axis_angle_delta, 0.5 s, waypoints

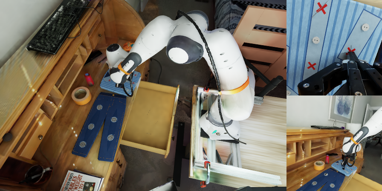R 603 -165 167, -1 1 -100, -6 100 1, 1. Camera 315 458 1109, 11 -52 -85, -98 -20 0

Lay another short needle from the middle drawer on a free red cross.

position: 0.0 0.0 0.0; gripper: 1.6
